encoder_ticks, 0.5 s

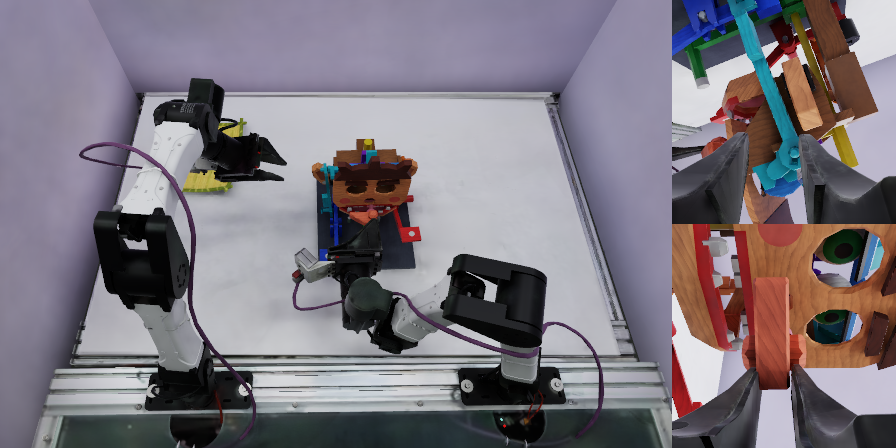R joints 72 110 39 75 70 -95, 272 -29 160, 100 2 1, -1 1 100, 16. L joints -6 104 96 -64 29 -87, 387 155 194, 21 -51 -84, 94 -13 31, 29. Camera -164 54 954, 49 -2 -87, -2 -100 1
2863,3299,2495,2906,2850,965,16,1985,3233,3142,1317,2379,1057,29

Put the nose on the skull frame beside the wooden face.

2859,3301,2500,2902,2845,966,0,1985,3233,3142,1317,2379,1057,29
